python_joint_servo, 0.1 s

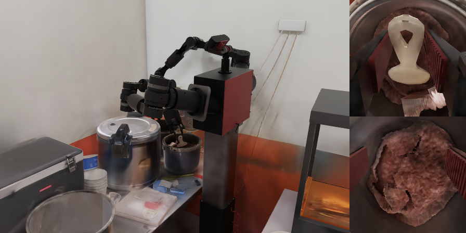R joints 11 67 113 56 -27 38 19, 601 -269 224, 16 -10 -98, 10 -99 11, 73. L joints -3 94 -3 -61 -110 68 141, 266 -105 232, -29 -18 -94, 65 69 -33, 33. Camera -763 1386 1045, 55 -76 -34, -81 -59 0
right.servo_j([0.193, 1.174, 1.970, 0.975, -0.478, 0.660, 0.329])
right.gripper.move(0.073)
left.servo_j([-0.060, 1.642, -0.057, -1.068, -1.919, 1.184, 2.452])
left.gripper.move(0.033)

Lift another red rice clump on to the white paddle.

right.servo_j([0.181, 1.171, 1.976, 0.999, -0.513, 0.609, 0.264])
left.servo_j([-0.061, 1.630, -0.059, -1.087, -1.918, 1.181, 2.439])
left.gripper.move(0.000)
